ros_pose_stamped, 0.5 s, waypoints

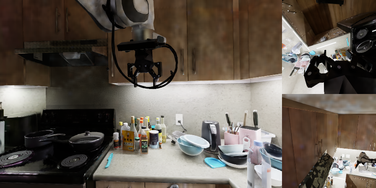R 498 -111 514, 26 7 -96, -1 100 7, 81. Camera 11 -293 484, 92 38 0, 38 -92 -1
pose: {position: {x: 0.4977, y: -0.1110, z: 0.5138}, orientation: {x: 0.000, y: 0.991, z: 0.036, w: 0.129}}
gripper: {position: 0.0814}

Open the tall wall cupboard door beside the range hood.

pose: {position: {x: 0.6001, y: 0.0248, z: 0.6007}, orientation: {x: -0.106, y: 0.941, z: 0.097, w: 0.308}}
gripper: {position: 0.0702}
